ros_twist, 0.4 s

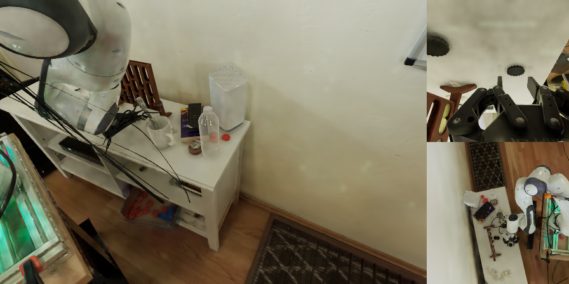R 334 233 31, -7 64 -77, -99 -13 -1, 49. Camera 182 -577 570, 50 52 -70, 69 -72 -4

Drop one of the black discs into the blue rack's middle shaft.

twist: {linear: {x: -0.001, y: 0.001, z: -0.027}, angular: {x: 0.00, y: 0.00, z: 0.00}}
gripper: {position: 0.049}
